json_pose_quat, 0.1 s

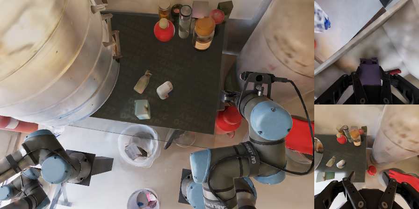R 377 -376 930, 47 -2 -88, 0 -100 3, 88. L -195 656 262, -6 6 -100, -66 -75 0, 60. Camera 139 -179 1681, 21 11 -97, 15 -99 -8
{"right": {"position": [0.377, -0.376, 0.930], "rotation": [0.012, 0.970, 0.003, 0.242], "gripper": 0.088}, "left": {"position": [-0.195, 0.656, 0.262], "rotation": [0.016, -0.934, 0.355, 0.040], "gripper": 0.060}}

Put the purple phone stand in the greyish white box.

{"left": {"position": [-0.195, 0.656, 0.259], "rotation": [0.015, -0.934, 0.355, 0.041], "gripper": 0.020}}
